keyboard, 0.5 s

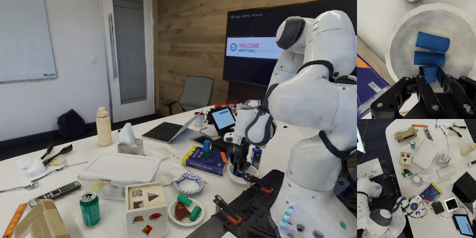R 317 607 894, -1 100 -1, 41 0 -91, 29. Camera 661, 1 34 94, 100 -2 0

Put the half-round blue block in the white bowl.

> x28
